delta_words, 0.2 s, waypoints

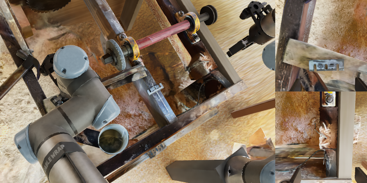R 565 691 407, 0 100 -1, 86 1 51, 87. L -28 800 211, 0 100 0, 72 0 70, 88. Camera 857, 24 93 29, 97 -25 0

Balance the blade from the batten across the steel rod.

R down 1 away 1 L left 2 down 38 away 4 tipaway 1 ccw 1 tipright 2
